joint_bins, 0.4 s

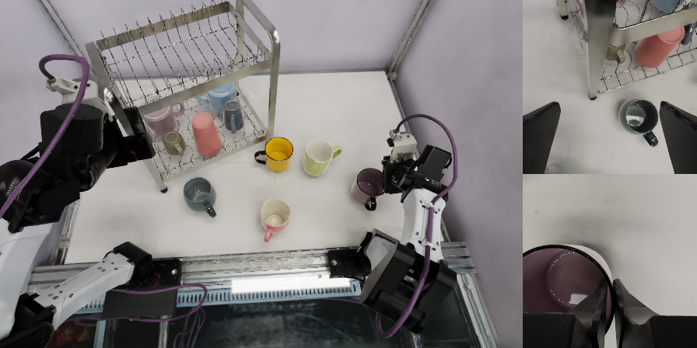R joints -33 51 29 -29 -24 -30, 219 -390 91, 70 2 -71, 7 -100 4, 7. L joints -31 50 79 -64 -28 -24, 212 257 348, 87 3 -49, 8 -99 9, 90. Camera -155 -4 857, 47 -3 -88, -6 -100 0

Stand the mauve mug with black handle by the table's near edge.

128 126 130 122 129 130 108 211 124 146 122 188 181 255
